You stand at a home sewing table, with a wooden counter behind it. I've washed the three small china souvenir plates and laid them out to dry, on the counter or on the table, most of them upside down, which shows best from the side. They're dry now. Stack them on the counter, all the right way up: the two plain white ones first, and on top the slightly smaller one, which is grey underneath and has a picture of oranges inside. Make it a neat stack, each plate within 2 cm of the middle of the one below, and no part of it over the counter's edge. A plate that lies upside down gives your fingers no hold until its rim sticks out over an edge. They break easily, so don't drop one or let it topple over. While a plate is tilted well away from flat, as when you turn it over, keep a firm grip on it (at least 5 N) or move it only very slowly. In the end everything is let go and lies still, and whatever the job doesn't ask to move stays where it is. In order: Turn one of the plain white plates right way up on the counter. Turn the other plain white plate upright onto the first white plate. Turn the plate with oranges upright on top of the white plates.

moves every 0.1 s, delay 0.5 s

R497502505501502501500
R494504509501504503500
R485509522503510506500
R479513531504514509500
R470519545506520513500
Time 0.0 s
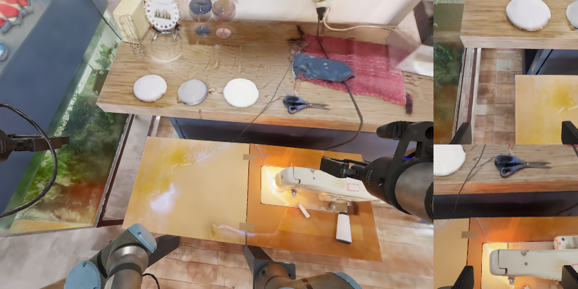C569 R564607276505588547599501487087 L380606295504588548600499492087

R467521550506522515500
R463523555507524516500
R463522554507524515500
R463523555507525515500
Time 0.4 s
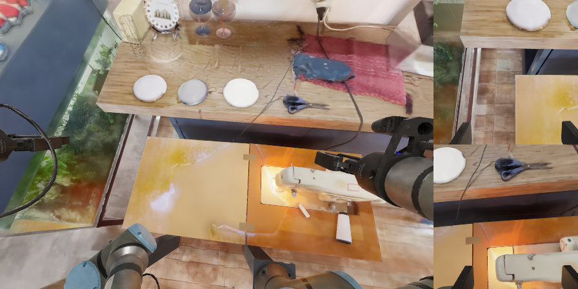C569 R560610282505587549597508477087 L380606295504588548600499492087

R464523555506525516500
R464523555507525516500
R464523554507524516500
R463522555507524516500
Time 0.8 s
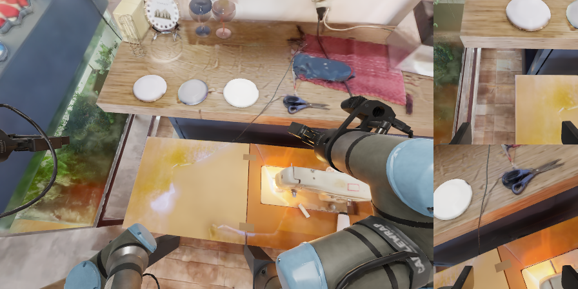C569 R548617301504583556583529452087 L380606295504588548600499492087

R463522555507524516500
R463521555507525516500
R463521555507525515500
R464522555507525516500
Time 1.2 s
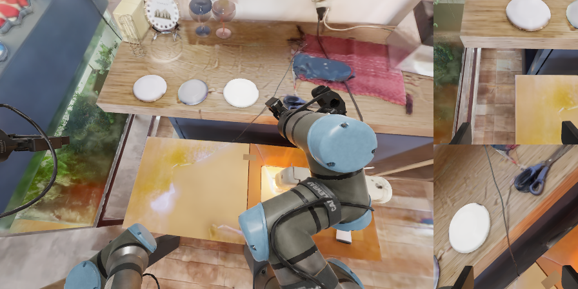C569 R535626321506579561557548433087 L380606295504588548600499492087

R464522555508524516500
R468520549507521514500
R471517543506519512500
R480512529503513508500
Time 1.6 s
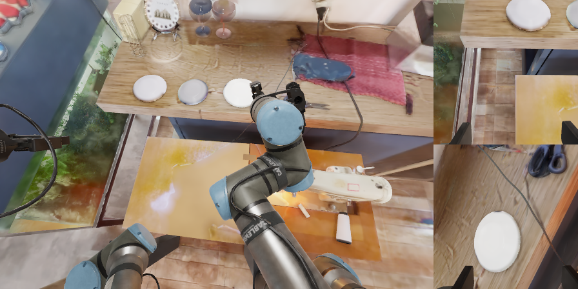C569 R522634341510575565524562425087 L380606295504588548600499492087

R486508520503509506500
R494503509501503502500
R497501504
hold
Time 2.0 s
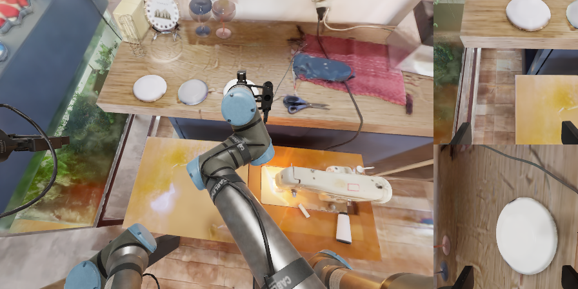C569 R510641359516571568492570429087 L380606295504588548600499492087

hold
hold
R501501506
R503502511
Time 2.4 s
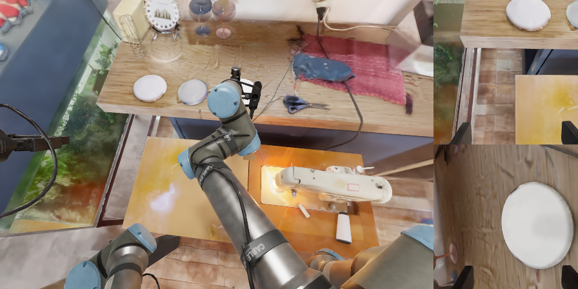C569 R507643364518571569483571432087 L380606295504588548600499492087

R509506527
R514508539
R520512555
R522513561
R524515565500501500500
R524514565
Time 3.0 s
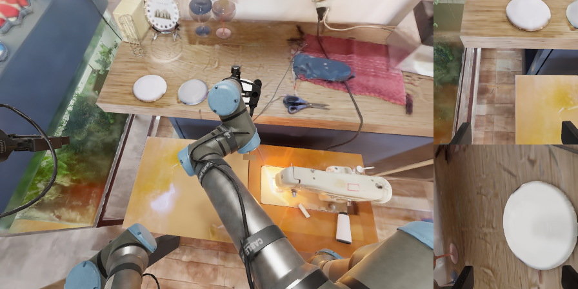C569 R508644367517571569483571431087 L380606295504588548600499492087

R522515562
R521516558
R517519546
R515521537
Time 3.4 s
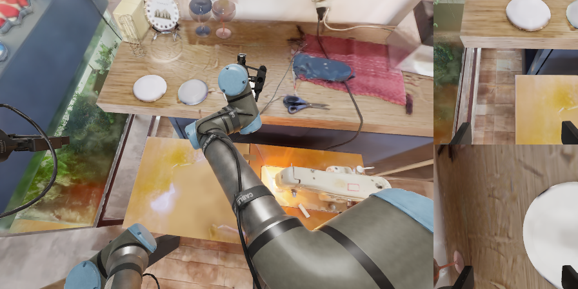C569 R515648388517571569483571432087 L380606295504588548600499492087

R509523522
R505524514
R500520498
R498516490
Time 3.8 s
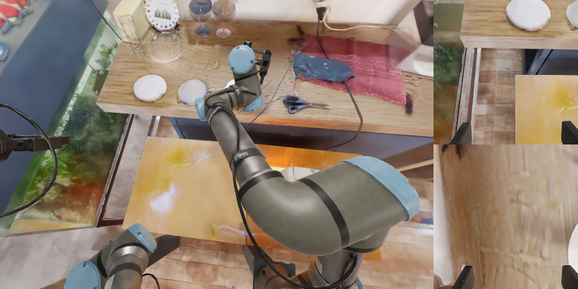C569 R522653409518571569482571432087 L380606295504588548600499492087

R495507476
R492499471
R491496465
R491497466
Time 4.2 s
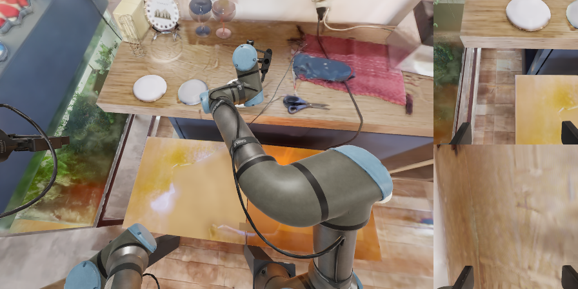C569 R524661415518571569482571432087 L380606295504588548600499492087

R491497465
R491497466
R491497467
R492497468
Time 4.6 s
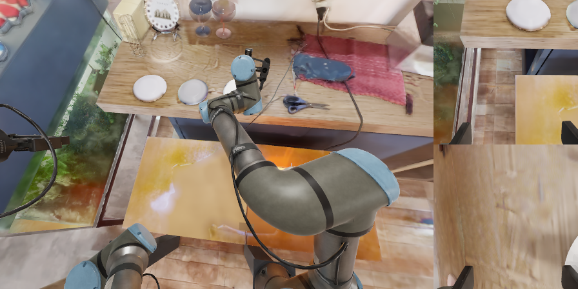C569 R522664405518571568482571431087 L380606295504588548600499492087

R494498475
R495498482
R497490491
R498483493
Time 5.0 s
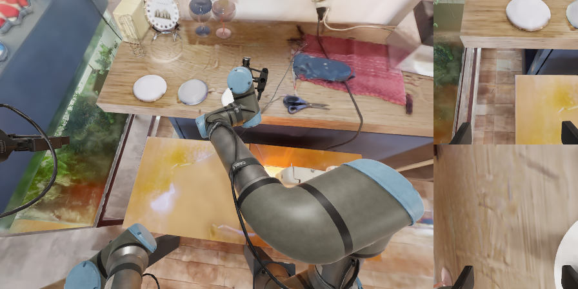C569 R519663393518571568482571431087 L380606295504588548600499492087

R497472487502501500500
R494466479503501500500
R489475460507501499500
R487488447510500497500
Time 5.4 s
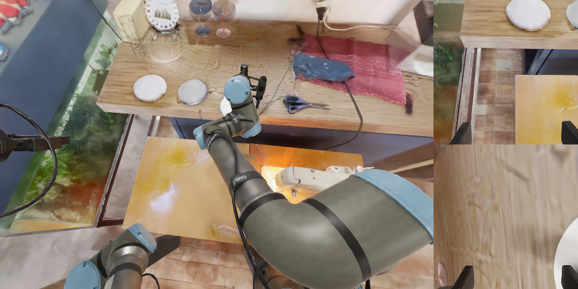C569 R517663386518571568482571431087 L380606295504588548600499492087

R483501435514500496492
R483502433515500496492
R482505432515500497489
R483505433515500497500
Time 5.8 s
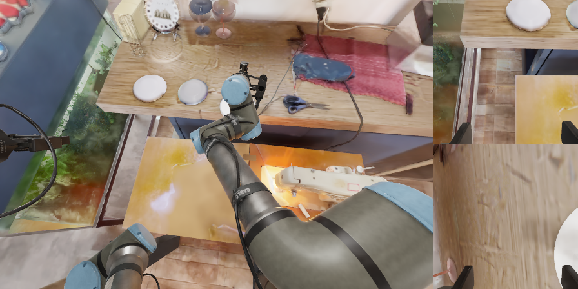C569 R515653379519569570482573434087 L380606295504588548600499492087

R485512444517500496491
R488518453519500495494
R492528470521500494488
R494533478522500494493
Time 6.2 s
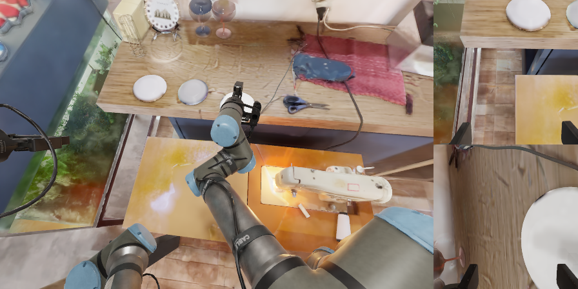C569 R509654355522554581486584448079 L380606295504588548600499492087

R497530489518500495491
R499522492513500496500
R500509498506500498500
R499504499
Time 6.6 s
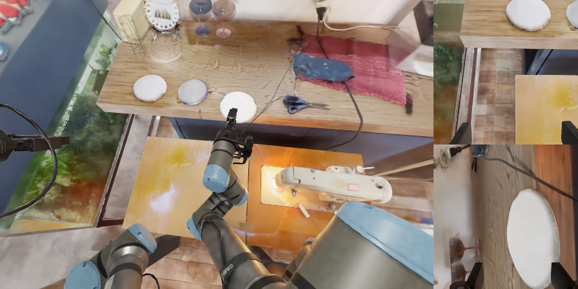C569 R504659337524532591491595469070 L380606295504588548600499492087

hold
hold
hold
hold
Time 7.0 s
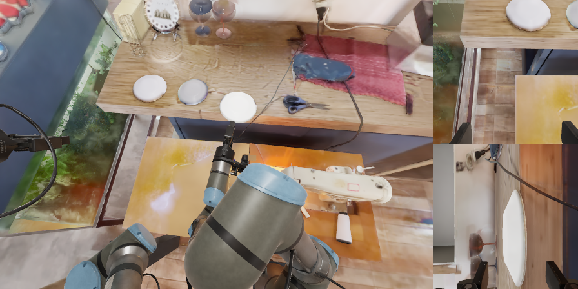C569 R503668334525514596496599487061 L380606295504588548600499492087

R501500504
R502501507
R505502516500500500490
R508504521499500500490
R509505526499500500482
R509506526500500500491
R507505522500500499482
R506504517500500499490
